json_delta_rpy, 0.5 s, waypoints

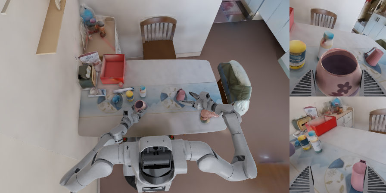R 455 -286 191, 61 60 -52, 62 -77 -16, 119. L 401 66 149, 75 -44 -49, -32 -89 31, 108. Camera -122 44 1322, 47 -1 -88, -4 -100 -1

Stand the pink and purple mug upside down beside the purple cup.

{"right": {"position": {"x": -57.9, "y": 52.4, "z": 10.0}, "rotation": {"roll": 17.8, "pitch": -2.9, "yaw": -3.7}, "grip": 1.00}, "left": {"position": {"x": -20.6, "y": -14.2, "z": 30.0}, "rotation": {"roll": -33.2, "pitch": 10.2, "yaw": -2.0}, "grip": 0.57}}
